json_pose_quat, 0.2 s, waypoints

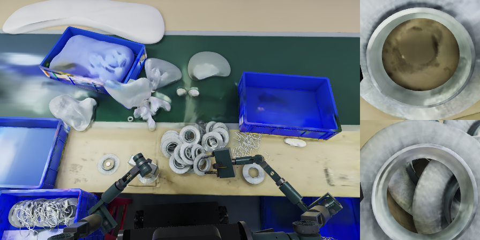R 379 -141 64, 6 89 -46, 86 19 48, 80. L 365 183 40, 1 -1 -100, -45 -89 1, 80. Camera 77 13 1282, 43 -2 -90, -5 -100 0
{"right": {"position": [0.379, -0.141, 0.064], "rotation": [0.235, -0.433, -0.736, -0.465], "gripper": 0.080}, "left": {"position": [0.365, 0.183, 0.040], "rotation": [0.004, 0.972, -0.234, 0.006], "gripper": 0.080}}

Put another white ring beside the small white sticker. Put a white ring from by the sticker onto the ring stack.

{"right": {"position": [0.380, -0.136, 0.058], "rotation": [0.232, -0.432, -0.736, -0.466]}, "left": {"position": [0.364, 0.184, 0.035], "rotation": [0.000, 0.973, -0.231, 0.004]}}
